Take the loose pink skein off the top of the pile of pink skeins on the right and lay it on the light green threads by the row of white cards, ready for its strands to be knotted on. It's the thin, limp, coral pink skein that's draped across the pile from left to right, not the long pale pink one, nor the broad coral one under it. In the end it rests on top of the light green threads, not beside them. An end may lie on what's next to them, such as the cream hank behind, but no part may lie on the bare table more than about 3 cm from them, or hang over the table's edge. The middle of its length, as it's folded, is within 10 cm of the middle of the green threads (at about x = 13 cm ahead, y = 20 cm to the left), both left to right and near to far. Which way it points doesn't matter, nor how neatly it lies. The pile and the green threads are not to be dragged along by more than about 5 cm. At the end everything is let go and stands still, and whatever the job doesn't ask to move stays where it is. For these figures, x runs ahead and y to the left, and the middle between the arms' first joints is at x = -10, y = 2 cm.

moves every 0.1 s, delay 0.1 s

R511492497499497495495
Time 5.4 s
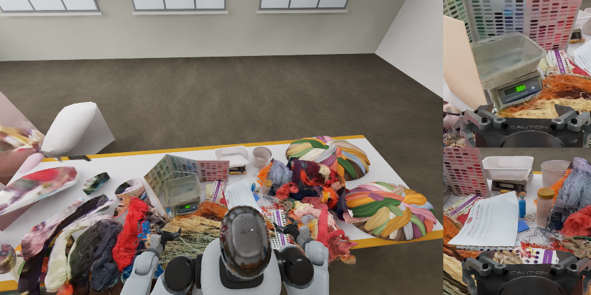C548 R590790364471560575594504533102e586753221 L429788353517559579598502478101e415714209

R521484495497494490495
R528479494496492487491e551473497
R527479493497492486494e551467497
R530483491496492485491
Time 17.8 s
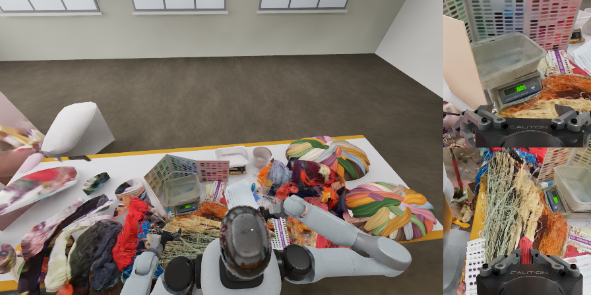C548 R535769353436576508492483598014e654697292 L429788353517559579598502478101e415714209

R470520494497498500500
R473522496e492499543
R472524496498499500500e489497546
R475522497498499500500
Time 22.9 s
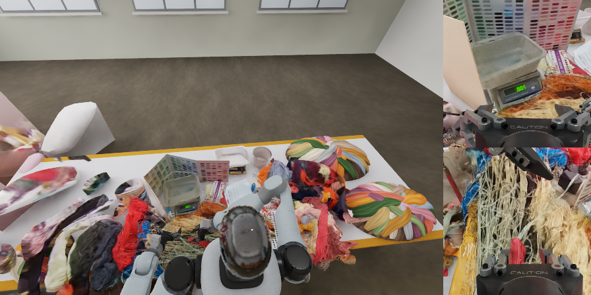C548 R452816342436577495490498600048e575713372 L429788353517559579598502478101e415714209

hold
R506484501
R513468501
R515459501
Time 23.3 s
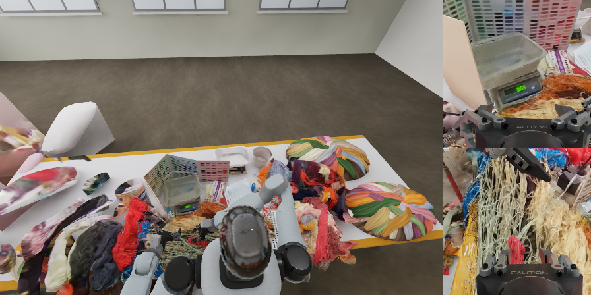C548 R454812343437577495490498600048e577710372 L429788353517559579598502478101e415714209

R516459498
R519458502
R521456506
R521458517
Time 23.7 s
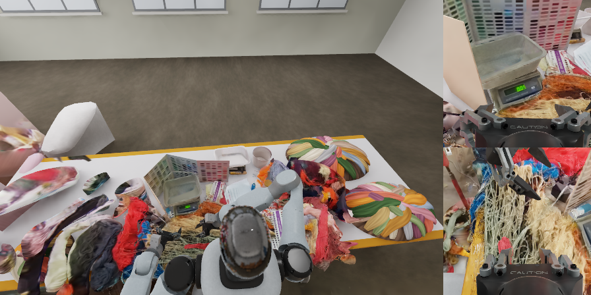C548 R461796344437577495490498600048e587698371 L429788353517559579598502478101e415714209

R520460524
R520465534e524460486
R519468538e521461485
R512482527
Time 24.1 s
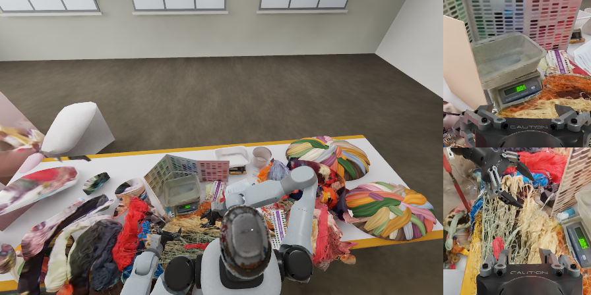C548 R469781354436577494489499599048e598685367 L429788353517559579598502478101e415714209

R504494512
R501501499
R501501499
hold
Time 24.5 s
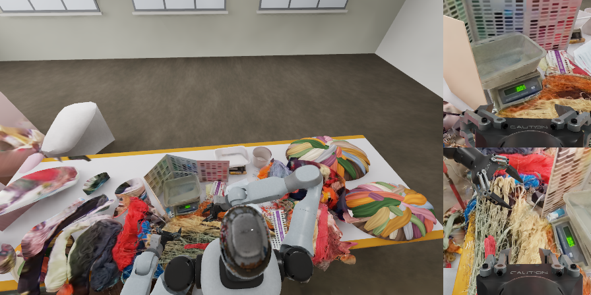C548 R471778359436577495490498599048e600680365 L429788353517559579598502478101e415714209

hold
hold
hold
hold
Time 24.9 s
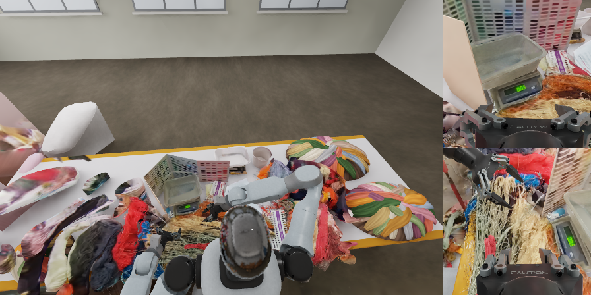C548 R471778359436577495490498599048e600680365 L429788353517559579598502478101e415714209

hold
hold
hold
hold
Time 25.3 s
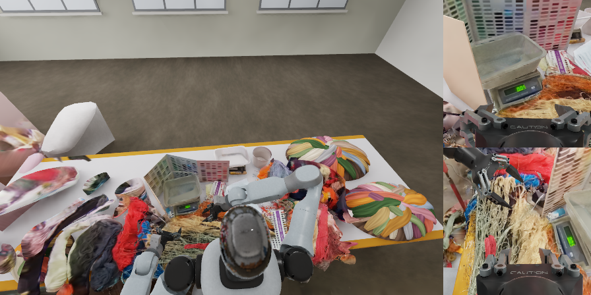C548 R471778359436577495490498599048e600680365 L429788353517559579598502478101e415714209

hold
hold
hold
hold
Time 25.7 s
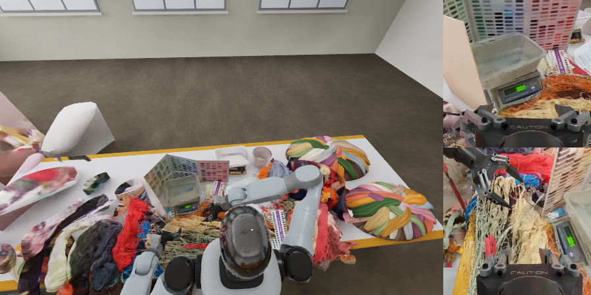C548 R471778359436577495490498599048e600680365 L429788353517559579598502478101e415714209

done
